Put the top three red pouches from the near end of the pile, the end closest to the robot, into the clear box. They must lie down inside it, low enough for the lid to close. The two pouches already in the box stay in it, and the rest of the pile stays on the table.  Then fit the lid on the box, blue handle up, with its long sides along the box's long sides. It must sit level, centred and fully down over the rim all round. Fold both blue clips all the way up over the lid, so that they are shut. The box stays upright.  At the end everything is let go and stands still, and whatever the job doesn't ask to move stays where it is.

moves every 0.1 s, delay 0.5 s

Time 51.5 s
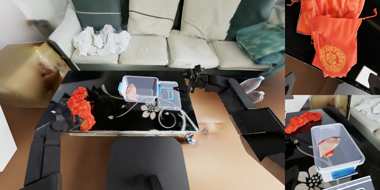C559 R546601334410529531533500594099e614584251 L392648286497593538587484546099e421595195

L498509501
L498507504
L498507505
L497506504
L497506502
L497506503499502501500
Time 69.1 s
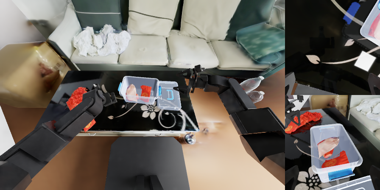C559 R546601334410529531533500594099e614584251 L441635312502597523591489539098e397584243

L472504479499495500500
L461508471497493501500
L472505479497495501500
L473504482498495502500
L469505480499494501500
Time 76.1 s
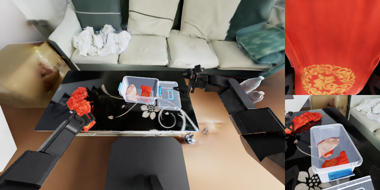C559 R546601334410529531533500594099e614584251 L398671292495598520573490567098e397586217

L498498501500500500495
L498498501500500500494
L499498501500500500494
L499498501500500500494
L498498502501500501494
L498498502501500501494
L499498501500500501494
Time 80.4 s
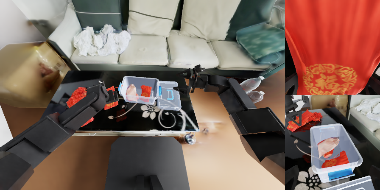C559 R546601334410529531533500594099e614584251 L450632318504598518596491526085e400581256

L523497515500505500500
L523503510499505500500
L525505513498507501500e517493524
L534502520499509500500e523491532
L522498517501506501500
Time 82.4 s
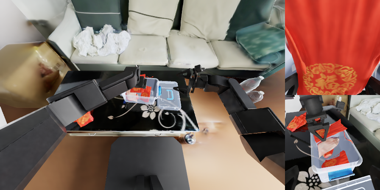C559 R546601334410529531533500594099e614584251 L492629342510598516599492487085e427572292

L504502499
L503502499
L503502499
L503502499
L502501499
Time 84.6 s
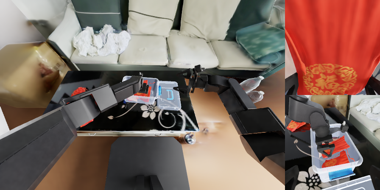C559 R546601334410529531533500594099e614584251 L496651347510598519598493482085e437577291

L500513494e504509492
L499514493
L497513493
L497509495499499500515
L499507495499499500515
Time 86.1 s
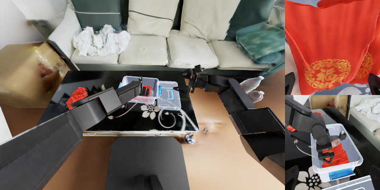C559 R546601334410529531533500594099e614584251 L495661345510598516598493483098e441581289

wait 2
L499488500
L499476501
L502456503502502499500
L497443507503501500500
L498433511505502499500
L502428515506502499500
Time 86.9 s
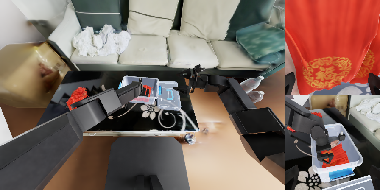C559 R546601334410529531533500594099e614584251 L495661343509599514599493485098e440580289

L486441507506499500500
L468456498505496501500e463486496
L456476491504494502500
L460489490503493501500
L466497485501494501500
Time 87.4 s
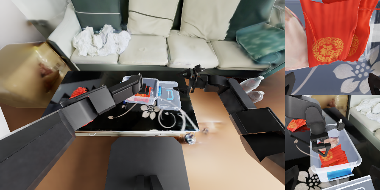C559 R546601334410529531533500594099e614584251 L495640341509599512599493486098e431577289

L466497486502494502500
L463495489503493502500
L462496489502493502500e471490487
L462498488502494502500e472490486
L463498487501494502500
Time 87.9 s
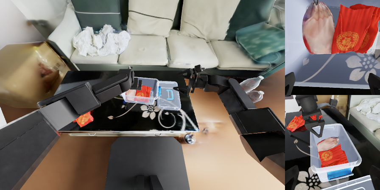C559 R546601334410529531533500594099e614584251 L479630337504598517600496496098e418572286

L465500485501493502500
L465501484501493501500
L464499486501493501500
L462500486501493502500
L464500486501493502500
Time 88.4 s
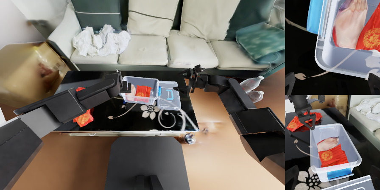C559 R546601334410529531533500594099e614584251 L461630331498598520600500509098e406571278

L464501485500493501500
L464501486501493501500
L462500486501492502500
L464501484500493502500
L464500486501493502500
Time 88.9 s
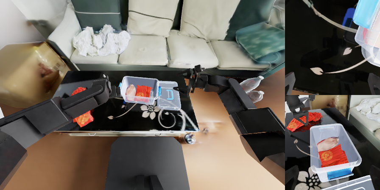C559 R546601334410529531533500594099e614584251 L444632324492597521598504522098e396570268

L463500486501492502500
L464500486501492502500
L464500486501493502500
L463500486501493502500
L462500486501492502500
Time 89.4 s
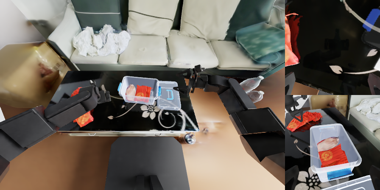C559 R546601334410529531533500594099e614584251 L429634317487597520594506532098e389568257

L462500487501492502500
L461503487501492502500
L462504488501493503500e493496478
L464504489500493503500
L472503493500494503500
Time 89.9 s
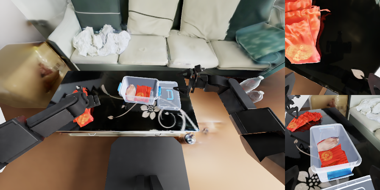C559 R546601334410529531533500594099e614584251 L410636309480596520588509546098e382566245

L479505500500496502500
L485508502
L488510501
L491510501
L494509501
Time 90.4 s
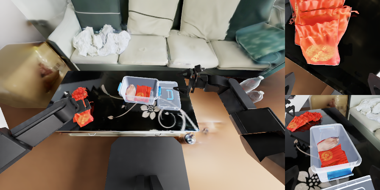C559 R546601334410529531533500594099e614584251 L397639303476595519583510554098e380564236

L497509501
L497509501
L497509501
L498508501
L499505501
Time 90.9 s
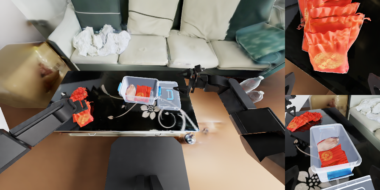C559 R546601334410529531533500594099e614584251 L392642304474595519583512555098e380565235

L500502501
hold
hold
L499500502
L500500502
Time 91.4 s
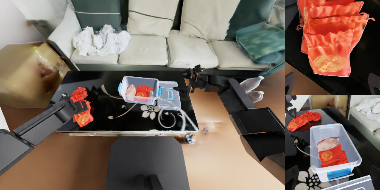C559 R546601334410529531533500594099e614584251 L391645304474595518583512555098e380566235

L500499503
L501499502
hold
hold
L496507503
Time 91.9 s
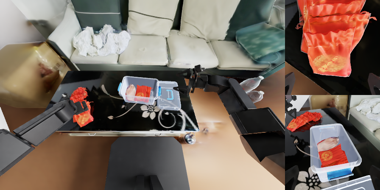C559 R546601334410529531533500594099e614584251 L391646304475595518582512556098e381566235

L493514503501500500500
L491516502
L492513501
L493510501
L494508502
L495506504501500500500
L495505504
L495504504
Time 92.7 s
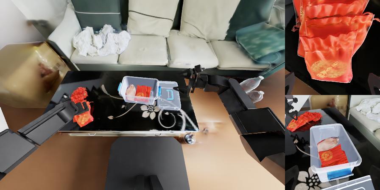C559 R546601334410529531533500594099e614584251 L389651304475595518583511555098e382568235

L495505504
L497502504
L498499504
L500497505
L500497505
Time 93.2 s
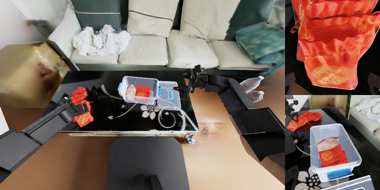C559 R546601334410529531533500594099e614584251 L387655304475595518583511555098e383570235

L500497505
L500498503
hold
hold
L498507502
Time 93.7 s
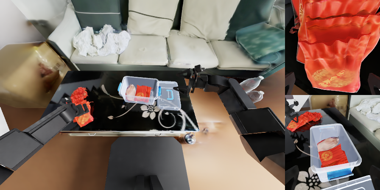C559 R546601334410529531533500594099e614584251 L387656304475595518582511556098e384570235

L496512503501500499500
L495515501
L496510498
L496507500
L497505503
L498506502
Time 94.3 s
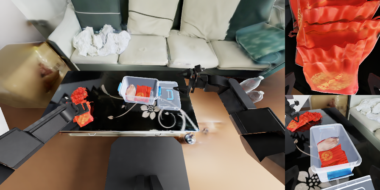C559 R546601334410529531533500594099e614584251 L386658307476595520583509555098e384571236

L497508500
L497508500
L497508501
L498505501
L499502500
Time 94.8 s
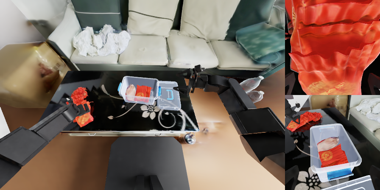C559 R546601334410529531533500594099e614584251 L385662307476595520583509556098e386573237

hold
hold
hold
L499501500500501500495
L500501500500501500495
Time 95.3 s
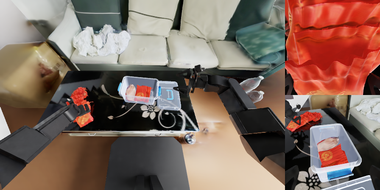C559 R546601334410529531533500594099e614584251 L384664307476595520582509556098e387574238

L499500499499500501494
L499500499499500501494
L500500499500500500494
L500500499500500500494
L499500499500500500494
L500501499500500500495
L499501498500500500495
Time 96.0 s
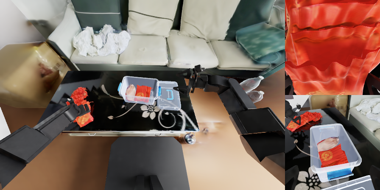C559 R546601334410529531533500594099e614584251 L385664308477595520583509555092e387574238

L500501498499500500507
hold
hold
hold
L500492498
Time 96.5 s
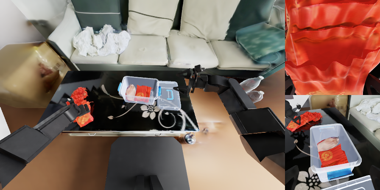C559 R546601334410529531533500594099e614584251 L385664308477595520583509555090e387574238

L501484496
L506467500
L509453500502503500500
L521458509503506500500
L531469514502508500500
L539478517501508499500
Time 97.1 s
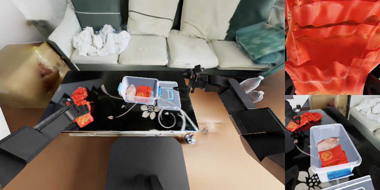C559 R546601334410529531533500594099e614584251 L385664307476595518582509556090e386573238

L529482518503506499500
L530482520504507498500
L534484515502507499500
L543481520502508499500
L535484519503506498500
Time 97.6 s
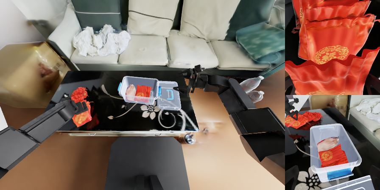C559 R546601334410529531533500594099e614584251 L392649306476596516584512553090e382568238

L533485518503507498500e508506513
L533484514501507499500
L542482519502507498500
L533483518503506499500
L532484516502506498500
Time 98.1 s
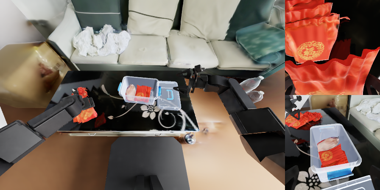C559 R546601334410529531533500594099e614584251 L405643313478596520588510546090e384569245

L533483514501507499500
L541479520503508499500
L532483517503506499500
L531485514502506498500
L532484513502506499500
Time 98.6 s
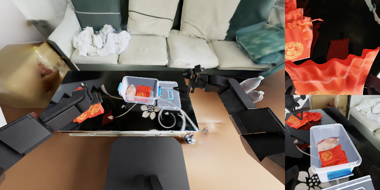C559 R546601334410529531533500594099e614584251 L416638317479596519591512540090e388570252

L541480519503508499500
L533484515502507498500
L531486514502506499500
L532487513501506500500
L542485518502508499500
